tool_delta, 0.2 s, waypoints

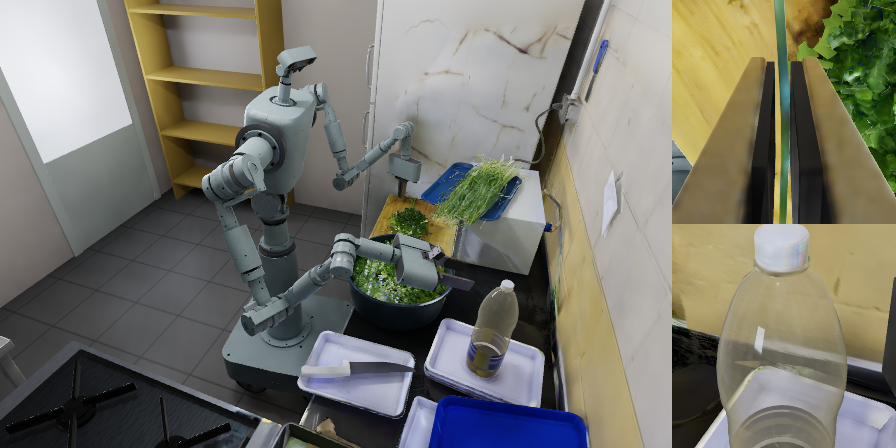R 313 663 748, 95 31 -3, -3 0 -100, 60. L 296 917 1577, 0 100 -5, 70 -4 -72, 3. Base. Head -17 49. Camera 1045, 0 56 83, 100 0 0

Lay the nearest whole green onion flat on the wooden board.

R500500500500500500499 L486478533506503489499 B500500500
